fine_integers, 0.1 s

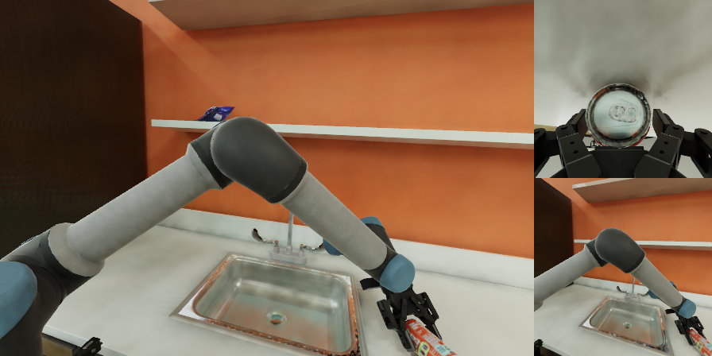R 404 -635 27, -62 -40 -67, 54 -84 0, 70. Camera -131 -408 459, 95 28 -17, 29 -95 5
40373,-63462,2714,25675,7624,-11429,7020

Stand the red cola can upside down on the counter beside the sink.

40373,-63465,2624,25661,7624,-11459,7692
